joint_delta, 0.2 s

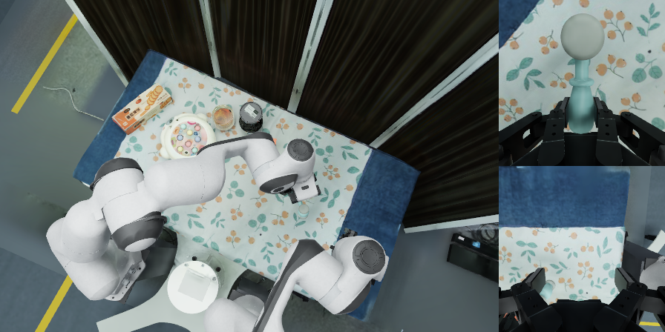R joints -9 -43 -15 -153 -12 112 28, 299 -398 306, 2 -2 -100, -100 -2 -2, 85. L joints -27 30 -19 -102 -2 130 51, 452 -226 140, -14 -14 -98, -67 74 -1, 29. Camera 202 -170 1438, 20 9 -98, 41 -91 0

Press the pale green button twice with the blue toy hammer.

L473598504551500541478472
